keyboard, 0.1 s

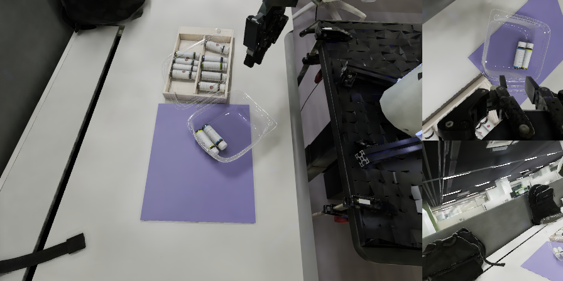R 92 379 391, -23 91 -34, -60 -41 -68, 33. Camera 566, 0 89 45, 100 0 0

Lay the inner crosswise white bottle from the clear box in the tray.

> a6 f6 s7 e1 x1
